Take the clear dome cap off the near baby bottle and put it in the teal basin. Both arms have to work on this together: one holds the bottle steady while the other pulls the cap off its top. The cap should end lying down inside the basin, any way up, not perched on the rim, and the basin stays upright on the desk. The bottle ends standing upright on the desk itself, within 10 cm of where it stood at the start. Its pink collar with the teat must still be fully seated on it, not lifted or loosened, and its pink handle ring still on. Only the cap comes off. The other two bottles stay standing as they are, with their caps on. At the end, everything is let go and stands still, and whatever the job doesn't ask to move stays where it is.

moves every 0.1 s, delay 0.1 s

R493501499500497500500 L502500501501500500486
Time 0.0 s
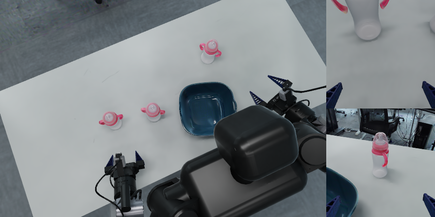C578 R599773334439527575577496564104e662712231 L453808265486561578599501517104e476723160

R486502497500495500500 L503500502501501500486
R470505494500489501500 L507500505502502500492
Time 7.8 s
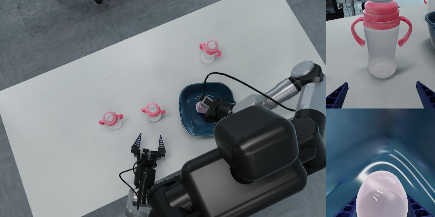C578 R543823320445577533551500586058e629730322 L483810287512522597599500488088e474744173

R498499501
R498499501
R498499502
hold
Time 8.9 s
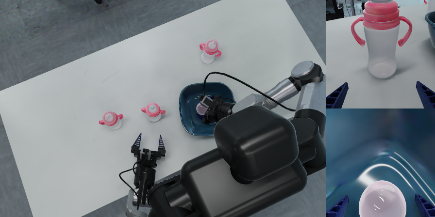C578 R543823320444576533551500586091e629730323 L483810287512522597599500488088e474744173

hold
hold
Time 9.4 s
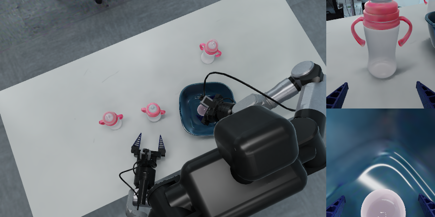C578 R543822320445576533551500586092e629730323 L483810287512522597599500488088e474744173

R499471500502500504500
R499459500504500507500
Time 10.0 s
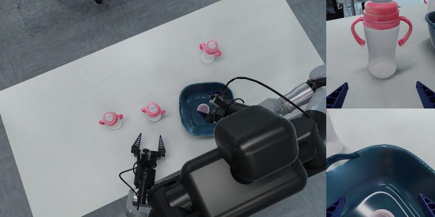C578 R542797321425550544550499587092e645726314 L483810287512522597599500488088e474744173

R503479498506501512500
R503489497503500507500
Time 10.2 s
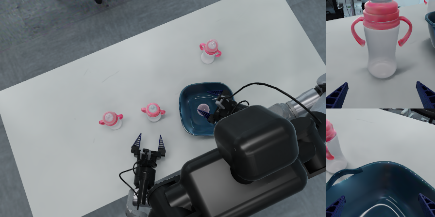C578 R542792321421540546550500586092e649727310 L483810287512522597599500488088e474744173

R502496500
hold
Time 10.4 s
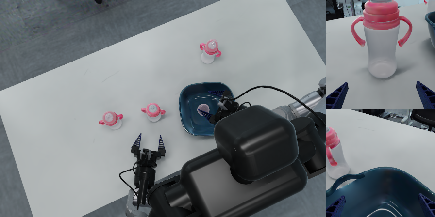C578 R542790321420537547550500587092e650727309 L483810287512522597599500488088e474744173

hold
hold
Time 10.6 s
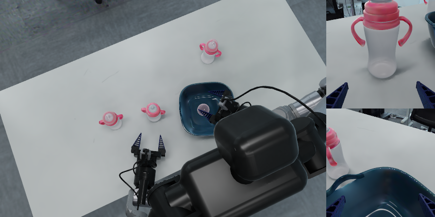C578 R542790321420537547550499587092e650727309 L483810287512522597599500488088e474744173

hold
hold
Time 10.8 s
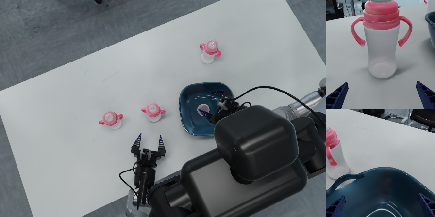C578 R542790321420537547550500587092e650727309 L483810287512522597599500488088e474744173

hold
hold
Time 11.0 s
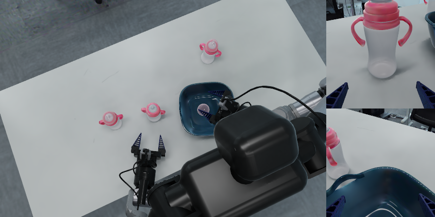C578 R542791321420537547550500587092e650727309 L483810287512522597599500488088e474744173

hold
hold
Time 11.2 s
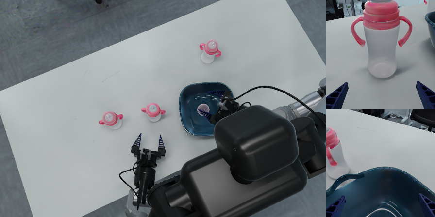C578 R542791321420537547550500587092e650727309 L483810287512522597599500488088e474744173

hold
hold
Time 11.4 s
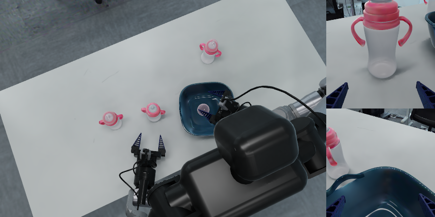C578 R542791321420537547550500587092e650727309 L483810287512522597599500488088e474744173

hold
hold
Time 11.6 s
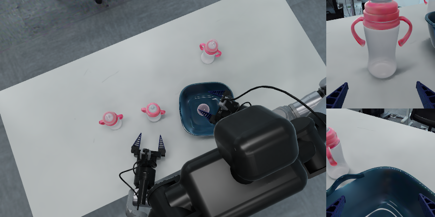C578 R542791321420537547550500586092e650727309 L483810287512522597599500488088e474744173

done
